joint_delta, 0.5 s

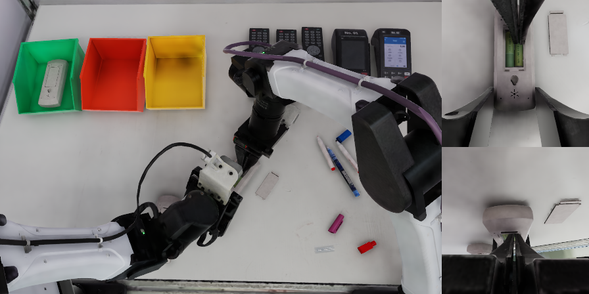R joints 36 130 99 -69 -17 69, 263 -15 30, -29 15 -94, -56 -83 4, 2. L joints -63 88 23 27 -23 -16, 202 34 19, 68 -47 -57, -57 -82 -1, 49. Camera 1 3 703, 42 4 -91, 2 -100 -4

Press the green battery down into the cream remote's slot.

R504345373594600521538 L502500500497503504482
